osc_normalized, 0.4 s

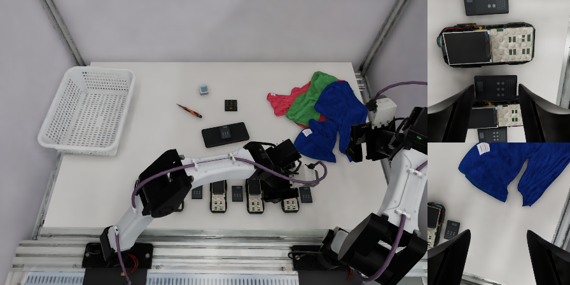R 272 -391 188, 66 20 -72, 27 -96 -2, 70. L 189 -167 48, -3 -50 -87, -100 2 2, 53. Camera -171 11 964, 50 2 -86, 1 -100 -1

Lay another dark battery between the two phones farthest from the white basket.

[0.000, 0.000, 0.000, 0.000, 0.000, 0.000, -0.66, -0.002, 0.000, -0.006, 0.003, 0.004, 0.004, 0.00]
